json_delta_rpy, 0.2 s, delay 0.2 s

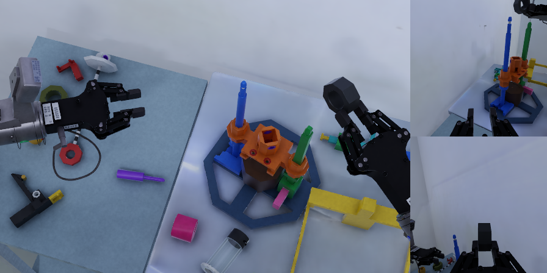R 505 -103 285, 61 76 22, 79 -59 -15, 20. L 505 204 140, 50 -86 -9, -87 -50 0, 24. Camera 104 -29 1031, 39 12 -91, 29 -96 0

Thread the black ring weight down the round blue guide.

{"right": {"position": {"x": -3.1, "y": 22.3, "z": 11.8}, "rotation": {"roll": 9.6, "pitch": 7.2, "yaw": -2.5}, "grip": 0.00}, "left": {"grip": 0.35}}
